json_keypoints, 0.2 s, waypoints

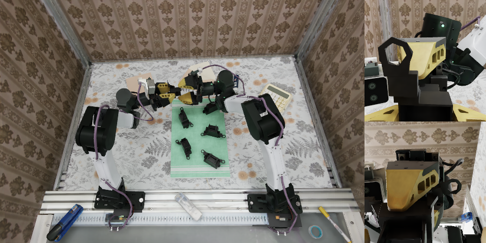R 405 60 182, -17 98 6, -5 6 -100, 78. L 387 98 206, 24 -96 12, -97 -24 0, 31. Camera -146 -2 943, 47 6 -88, 3 -100 -5
{"right": {"points": [425.5, -57.7, 174.2, 406.9, 57.5, 230.4, 402.4, 62.9, 132.9]}, "left": {"points": [358.3, 213.6, 192.0, 362.7, 91.8, 206.2, 411.8, 104.1, 206.2]}}

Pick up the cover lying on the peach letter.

{"right": {"points": [424.8, -57.6, 174.3, 406.7, 57.8, 230.5, 402.5, 63.1, 132.5]}, "left": {"points": [362.8, 203.8, 174.9, 386.6, 86.9, 190.7, 405.8, 92.5, 190.6]}}
